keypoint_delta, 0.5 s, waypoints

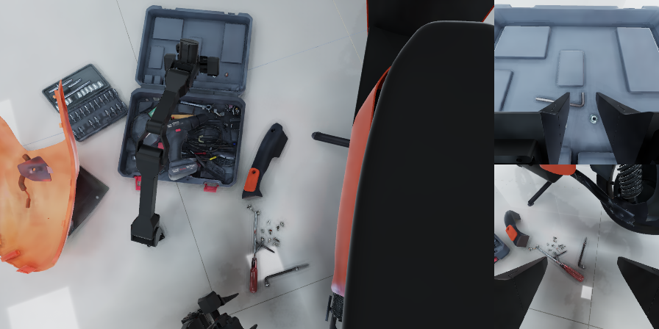R -8 944 -220, 64 65 41, 53 1 -85, 86. L -186 1158 591, 5 75 66, 100 1 -8, 33. Camera 1217, 0 98 18, 100 0 0

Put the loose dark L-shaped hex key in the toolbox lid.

R500500500 L488413450515499500486499502
